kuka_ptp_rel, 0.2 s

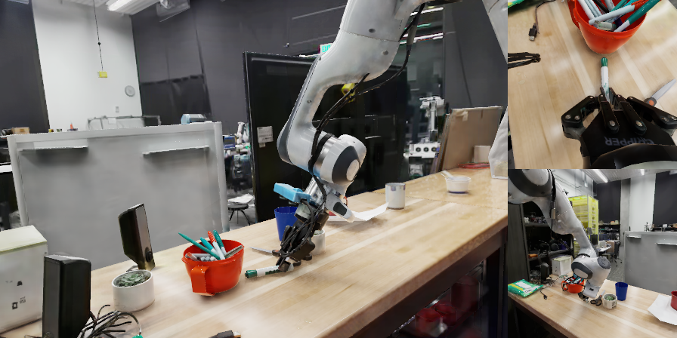R joints 0 18 -7 -135 73 144 44, 522 14 19, 26 52 -81, 90 -43 1, 17. Camera -28 543 349, 76 -63 -12, -64 -76 -6

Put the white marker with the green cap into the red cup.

PTP_REL {A1 0.71, A2 -2.31, A3 -0.69, A4 -1.17, A5 -3.57, A6 0.83, A7 2.19}
GRIP(0.3)
